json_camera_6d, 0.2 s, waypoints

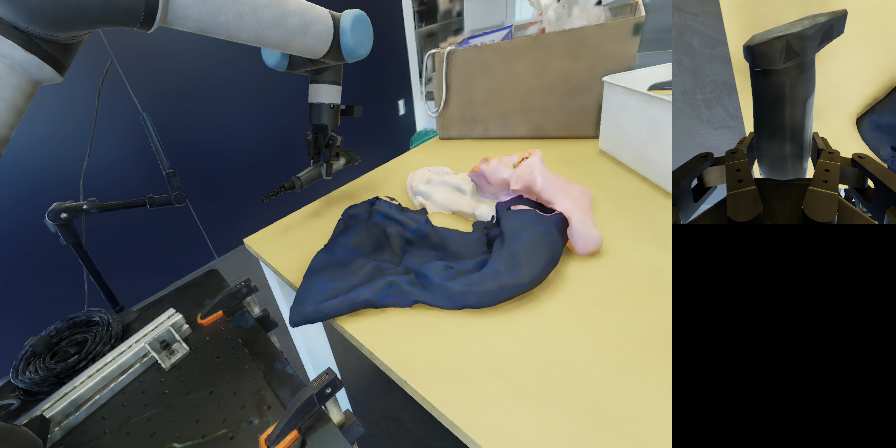R -36 -133 808, -6 95 31, 57 29 -77, 46. Camera 362, -23 -84 -49
{"arm": {"position": [-0.036, -0.133, 0.808], "rotation": [0.819, -0.132, 0.558, 0.570, 0.291, -0.768], "gripper": 0.046}}

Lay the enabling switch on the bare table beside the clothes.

{"arm": {"position": [-0.021, -0.084, 0.856], "rotation": [0.818, -0.135, 0.560, 0.572, 0.291, -0.766], "gripper": 0.006}}
